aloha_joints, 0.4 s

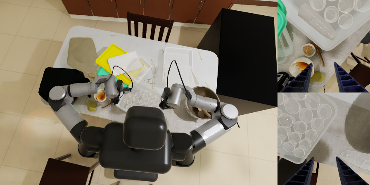R joints -68 -72 58 -133 -87 89 -23, 249 -199 154, 0 0 -100, 18 -98 0, 48. L joints -72 68 -62 -125 84 89 82, 291 181 151, 0 0 -100, -93 -37 0, 48. Camera 28 -2 1201, 30 1 -95, 8 -100 1
[-1.265, 1.184, -1.083, -2.185, 1.466, 1.556, 1.438, 0.47, -1.192, -1.263, 1.015, -2.320, -1.518, 1.553, -0.407, 0.47]

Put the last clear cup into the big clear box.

[-1.254, 1.216, -1.077, -2.213, 1.473, 1.550, 1.462, 0.46, -1.192, -1.263, 1.015, -2.320, -1.518, 1.553, -0.407, 0.47]
